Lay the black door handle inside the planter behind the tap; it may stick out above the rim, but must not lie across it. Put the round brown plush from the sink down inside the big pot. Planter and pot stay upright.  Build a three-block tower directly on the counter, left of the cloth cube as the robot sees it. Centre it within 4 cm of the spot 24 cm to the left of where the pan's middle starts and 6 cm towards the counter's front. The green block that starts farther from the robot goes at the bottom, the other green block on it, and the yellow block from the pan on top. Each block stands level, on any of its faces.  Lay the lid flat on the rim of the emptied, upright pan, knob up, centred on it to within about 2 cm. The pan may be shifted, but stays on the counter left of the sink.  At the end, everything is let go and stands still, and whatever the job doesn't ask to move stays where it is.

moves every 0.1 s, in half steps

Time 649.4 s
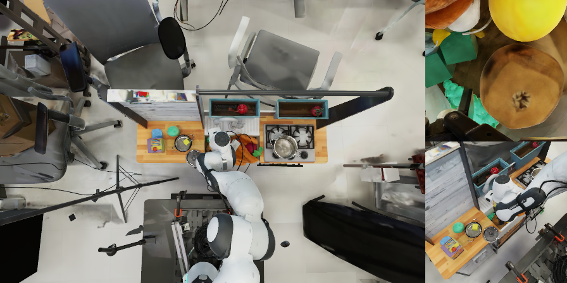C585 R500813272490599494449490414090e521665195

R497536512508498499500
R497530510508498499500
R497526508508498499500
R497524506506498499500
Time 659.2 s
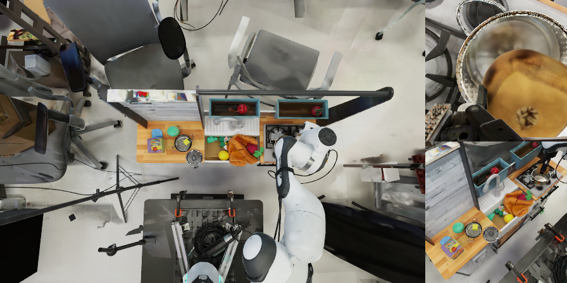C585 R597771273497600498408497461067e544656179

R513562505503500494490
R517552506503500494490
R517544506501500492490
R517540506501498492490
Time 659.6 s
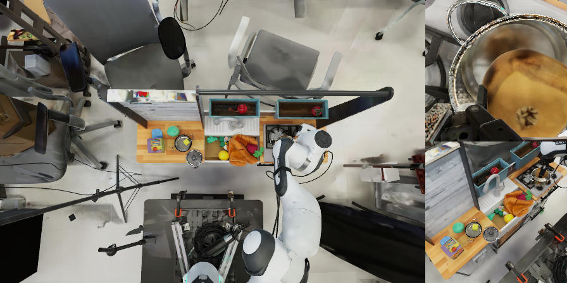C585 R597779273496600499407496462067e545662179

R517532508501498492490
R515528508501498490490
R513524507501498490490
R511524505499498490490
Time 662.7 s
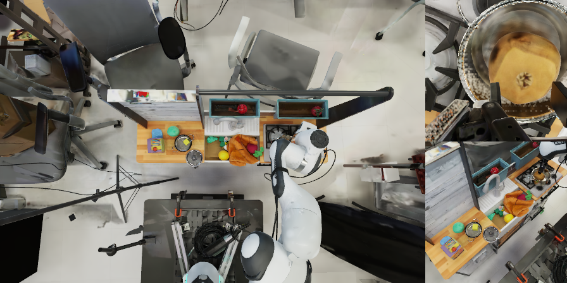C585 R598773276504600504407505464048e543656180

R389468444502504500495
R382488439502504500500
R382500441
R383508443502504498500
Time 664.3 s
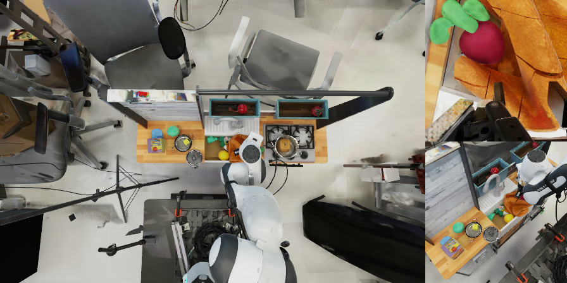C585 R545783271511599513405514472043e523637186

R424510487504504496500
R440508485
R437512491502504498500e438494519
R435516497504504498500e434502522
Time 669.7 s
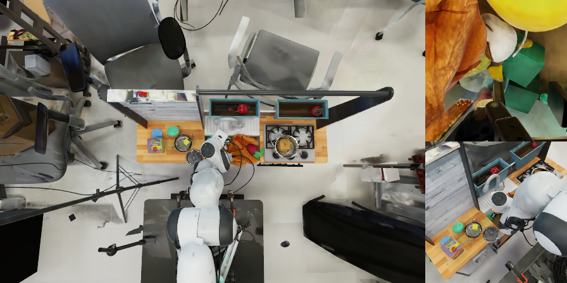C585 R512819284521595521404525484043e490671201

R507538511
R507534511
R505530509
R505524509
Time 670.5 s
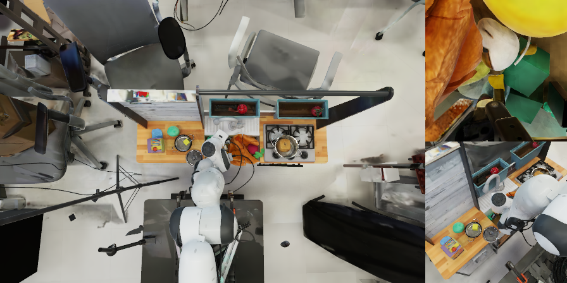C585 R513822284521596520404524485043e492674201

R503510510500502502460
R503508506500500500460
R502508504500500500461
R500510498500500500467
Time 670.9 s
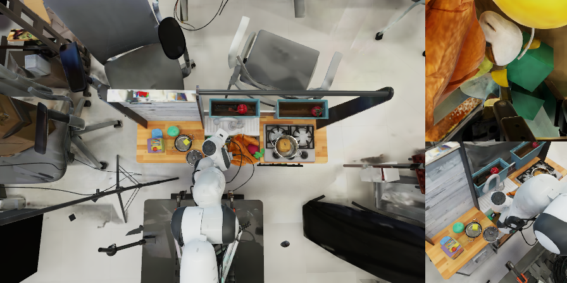C585 R513822285521596520404524485033e493675201

R500510498500500500467
R500510498500500500467
R500510498
R500510498
R500510498
R500510498
R500510498
R500510498
R500510498
R500510498
R500510498
R500510498
R500510498
R500510498
R500510498
R500510498
R500510498
R500510498
R500510498
R499490492
R498470486
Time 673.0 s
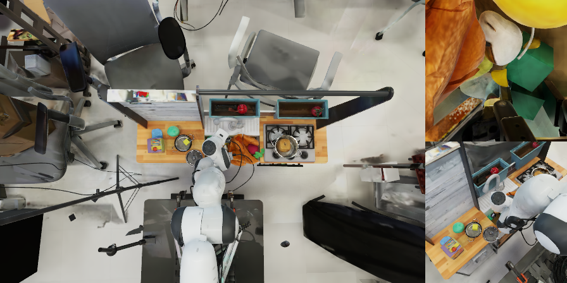C585 R513822286521596520404524485033e493674201

R496446482
R494424481
R485390478500494502490
R475364473502488502490
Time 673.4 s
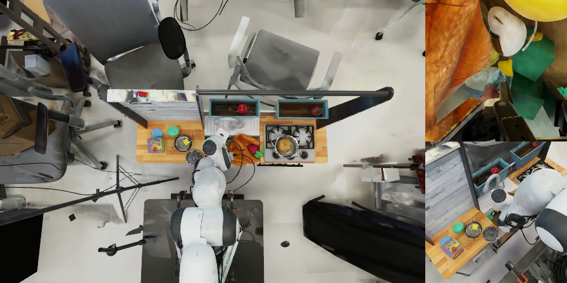C585 R513818285521596520404524486033e493670201

R453344463502484502490
R455372463502486502490
R440368453502486502490
R424374436502484502490
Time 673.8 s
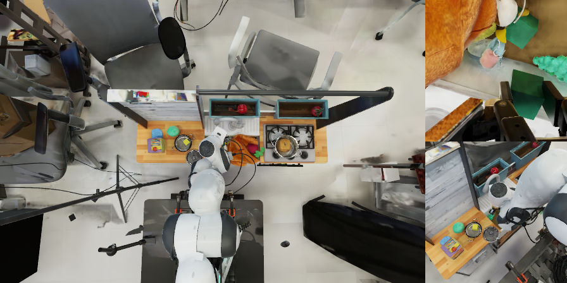C585 R508800285519596522405523479032e490653199

R410372420502482502490
R431398425502488502490
R426402414502490500490
R419402409504490502490
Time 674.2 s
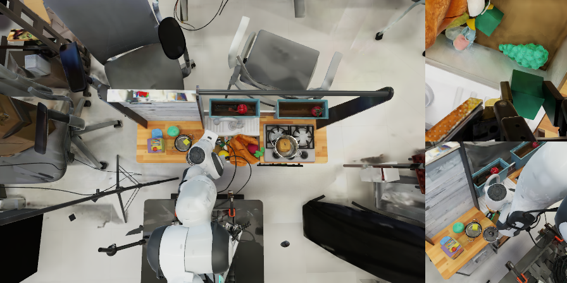C585 R496788279516596524407523472032e484640195

R415410407504490502490
R413414407504492502490
R417420411504496502490
R446436430
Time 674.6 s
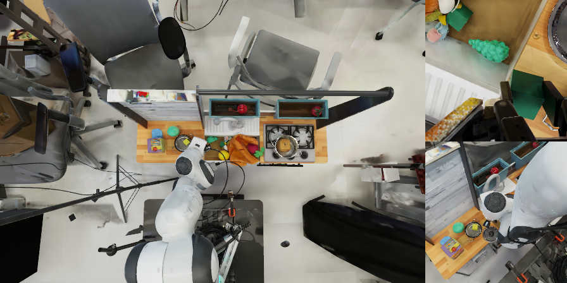C585 R483780270515595526409523466032e475630189

R446438434504498504490
R442440436504498504490
R432436433504496504490
R445444442
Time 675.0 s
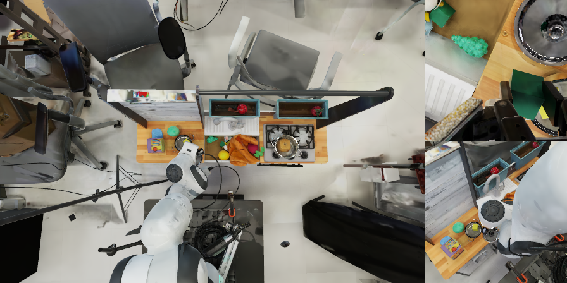C585 R474776265514595527410524463032e469625185

R439444443504498504490
R435444443505498506490
R427442440505496506490
R442450448505498506490
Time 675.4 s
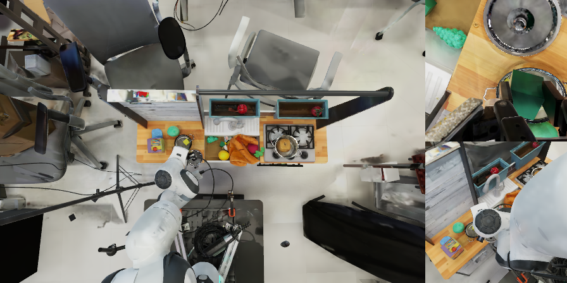C585 R464771260513595528412524460032e463621180

R438450449505498506490
R434450451505498506490
R422450451505496506490
R441456457
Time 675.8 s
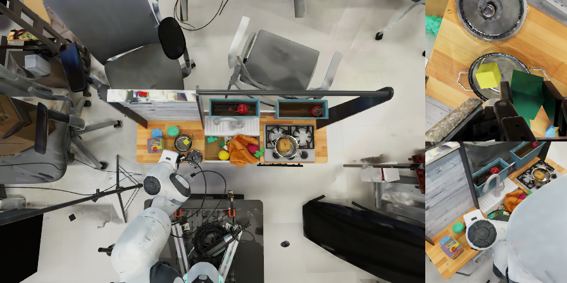C585 R455768258511595530413523457032e459619175

R437458459502498504490
R435458461502498504490
R425458462502498504490
R444462466
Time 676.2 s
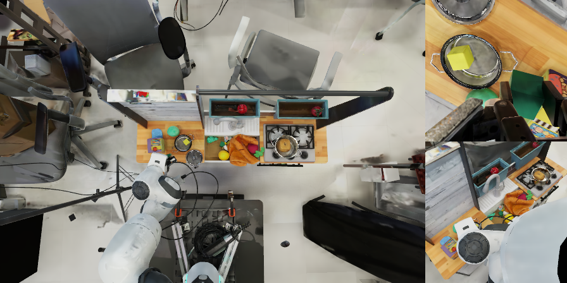C585 R442765255507594532415523452032e455617171

R438466473502500502490
R433468481502498502490
R420468487502498502490
R438472489
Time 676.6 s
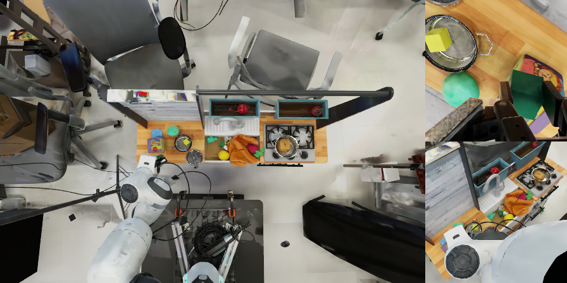C585 R432763254506594533417523449032e452616169

R433478494502500502490
R427482498502500504490
R414486504502498504490
R434492502
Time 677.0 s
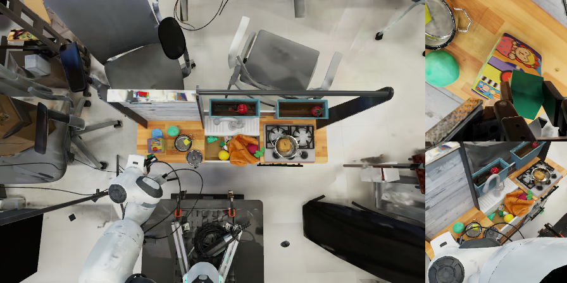C585 R421760255504594534419523446032e450617168

R430506504502500502490
R428518506502498502490
R417526510502496502490
R434522508
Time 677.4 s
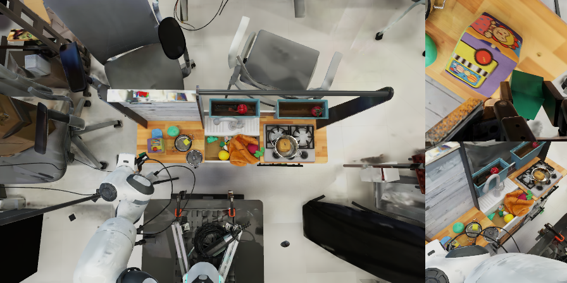C585 R412762257502594535421523443032e447620168

R441536509502498502490
R445550508502496502490
R441564509502494504490
R455548507
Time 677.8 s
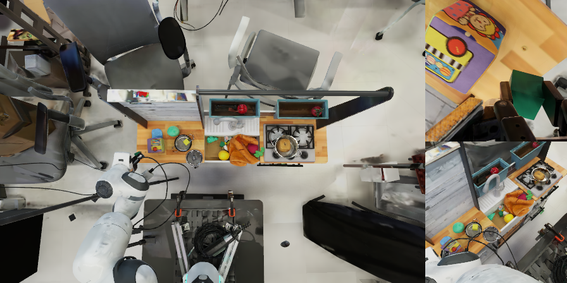C585 R403770258501594535424523439032e443628171

R462552506504496504490
R473550507505498506490e470550505
R476548505505496506490
R478544505505496506490
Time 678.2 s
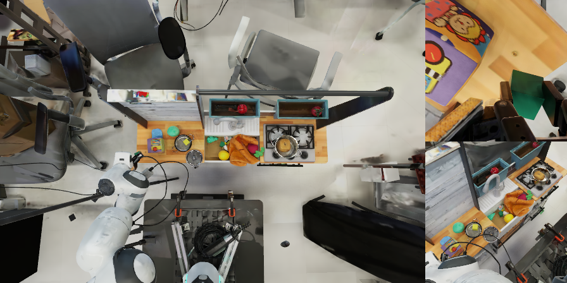C585 R400779259500594535425523438032e440636174

R480534504507496505490
R482520504507496505490
R486512504506496503490
R490508503506498503490
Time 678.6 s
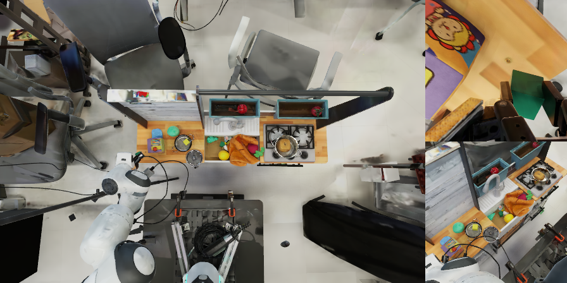C585 R399785259499594535426522437032e438641175

R492506503506498503490
R492506503506498503490
R492506503504498504490
R492506503504498504490
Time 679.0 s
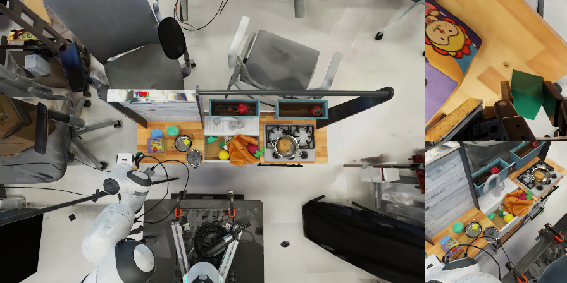C585 R399787259498594535426523436032e437643176

R492500503504498504490
R494494503504498504490
R494490503504498504490
R494488503504498504490
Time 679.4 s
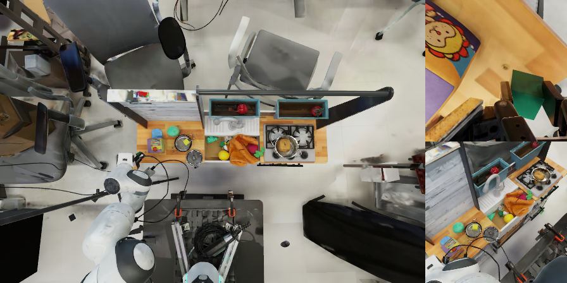C585 R398789259498594535427523436032e437644176

R494488503504500504490
R496488500504500504490
R498490500
R500492496
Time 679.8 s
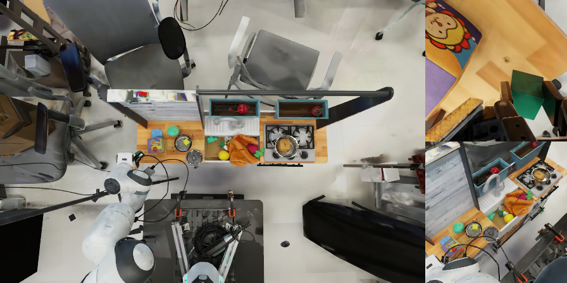C585 R397788260497593537427523436032e437644176

R501496492
R503498492
R505498491
R504498496
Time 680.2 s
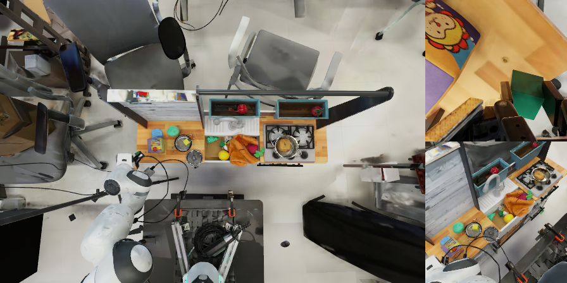C585 R397788259497593537427523436032e436644175

R504496498
R502496498
R500496498
R500496498
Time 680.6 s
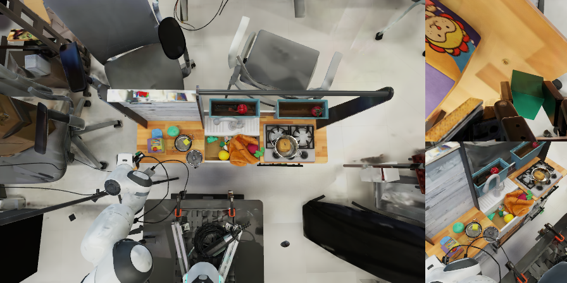C585 R398788259497593537426523436032e436644175

R500496498
R500496498
R500496498
hold
hold
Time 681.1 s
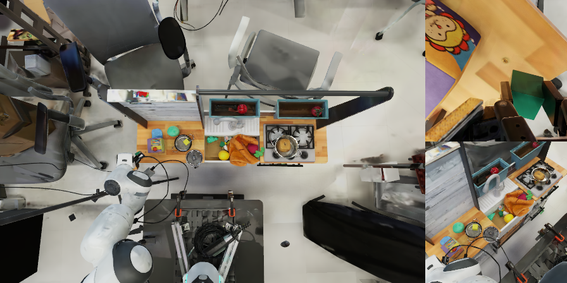C585 R398787259497593537426523437032e436644175

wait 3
R494514503498498500490
R491526505496496500490
R489534507494496499490
R489542509494496499490
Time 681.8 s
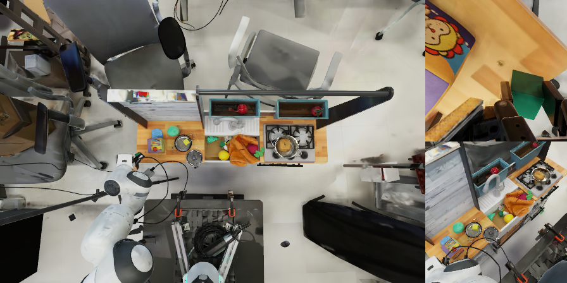C585 R397788258496593536426522436032e436644175

R492542515
R494540519
R498538516
R500536514
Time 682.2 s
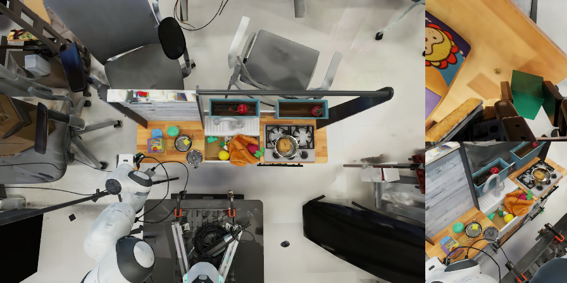C585 R397791258497594535426521436032e436646176

R501534512
R502532514
R500526516
R496522519
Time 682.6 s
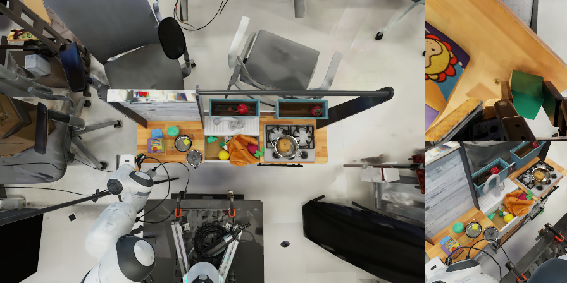C585 R399793257498594534426521436032e436647177

R494518519
R492518519
R492518519
R494518517
R494516515500496502523
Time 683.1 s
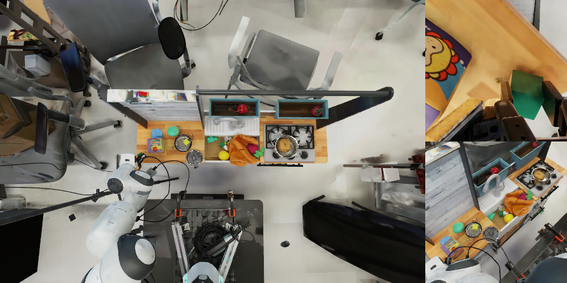C585 R398794258497594535427522436032e436648177

R495512511500496502523
R495508507500498502523
R496502502500498500514
R496498498
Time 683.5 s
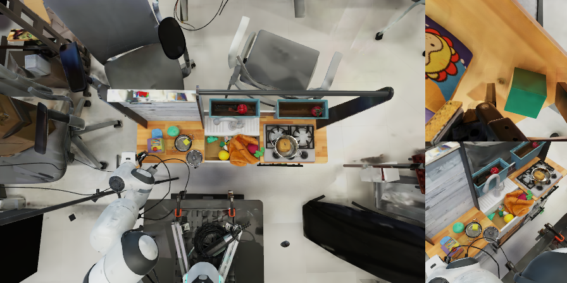C585 R398796260496594534427521435055e437651179

R498496496
R500496496
R502498496
R504498498
R504498498
R504498498
R504498498
R504498498
R504498498
R504498498
R504498498
R504498498
R504498498
R504498498
R504496498
R502496498
R502496498
R502496500
hold
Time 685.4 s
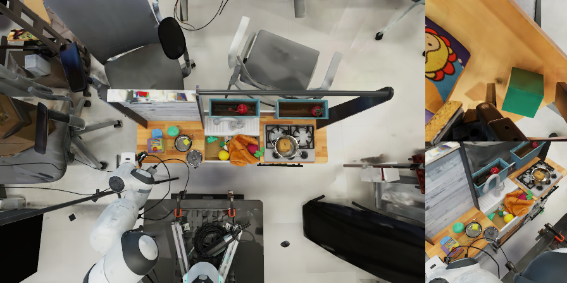C585 R398796259496594534427521434055e437651179

hold
hold
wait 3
R503476494
R507454489
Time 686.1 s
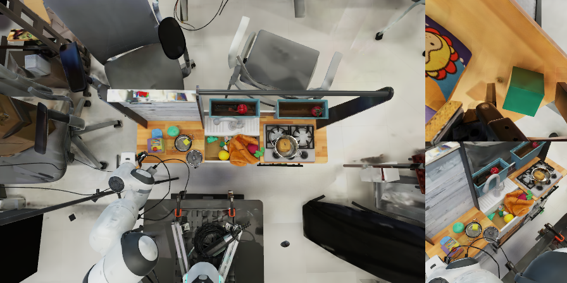C585 R398795259496594534428521434055e438649178

R511416487498498500488
R514388484496496498488
R540374483494494497492
R564370481489492495500
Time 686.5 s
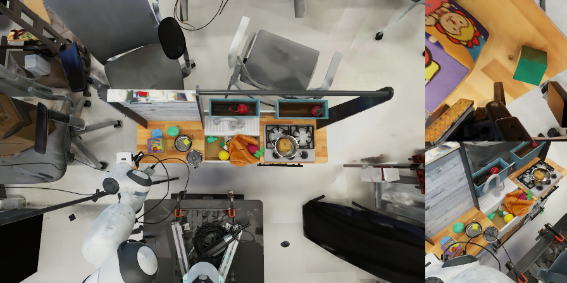C585 R400781259498594534429523433043e441637176

R584400478488492497500
R596430479488492499500
R594456479490492499500
R592480481490492501500
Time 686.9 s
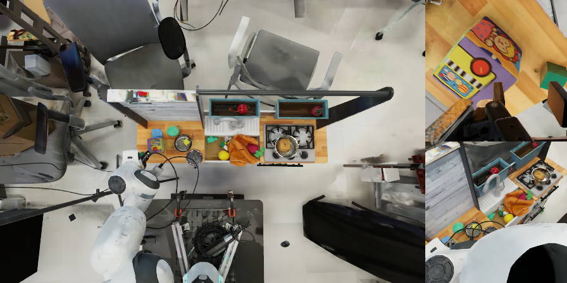C585 R413770258499595530432522430043e452625176

R587492484490492501500
R585498488492492501500
R556498496494494503500
R554502500496494504500
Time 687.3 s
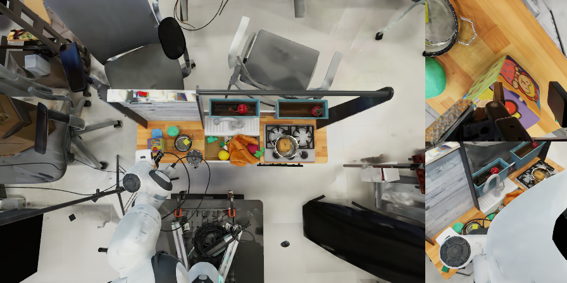C585 R429770256501597525436520426043e461621178

R557506506496494504500
R569510508496494504500
R552506510497496506500
R554508516499496506500
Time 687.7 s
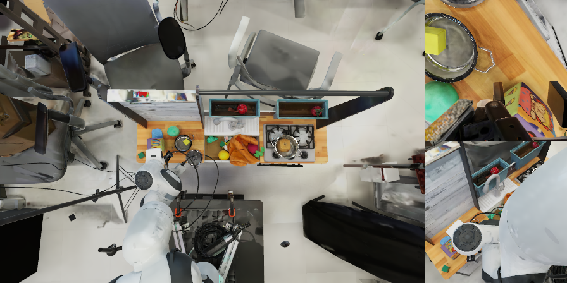C585 R440772256502598522438518424043e468620181

R556512518499494506500
R567516520498494504500
R546514519499496506500
R551520522499496506500
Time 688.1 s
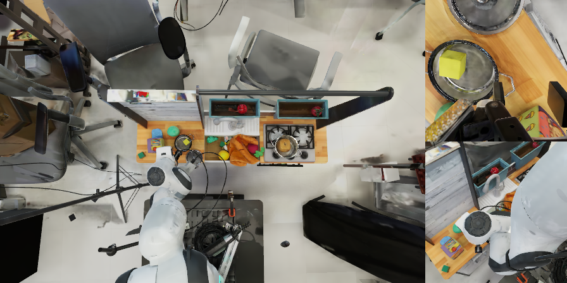C585 R451773257502598520440517422043e475621183

R553526526499494506500
R564534529498494504500
R548530529499496506500
R550534534499498506500
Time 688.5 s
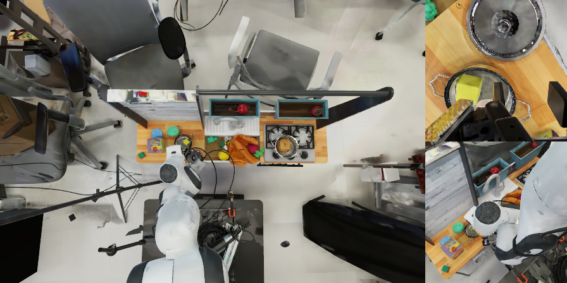C585 R462776257502598518442516420043e481622185

R551538542498496504500
R564542547
R547538545
R550540547500498504500
